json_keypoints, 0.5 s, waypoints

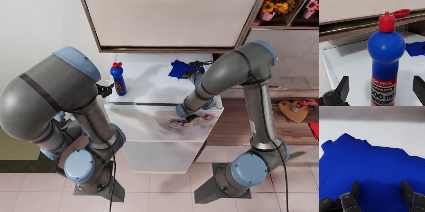R 669 -178 15, 79 6 -61, 8 -100 0, 60. L 460 305 168, 82 -51 -26, -52 -85 -1, 87. Camera -185 32 947, 53 -1 -85, 2 -100 2
{"right": {"points": [574.6, -185.5, 88.6, 665.8, -137.8, 15.1, 672.5, -217.5, 15.1]}, "left": {"points": [361.5, 365.9, 198.8, 432.2, 259.8, 167.4, 488.4, 350.9, 168.2]}}

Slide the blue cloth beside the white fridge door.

{"right": {"points": [520.5, -116.9, 89.5, 610.9, -71.2, 13.8, 616.0, -150.8, 13.8]}, "left": {"points": [361.2, 365.7, 198.6, 431.9, 259.4, 167.3, 488.1, 350.7, 167.9]}}
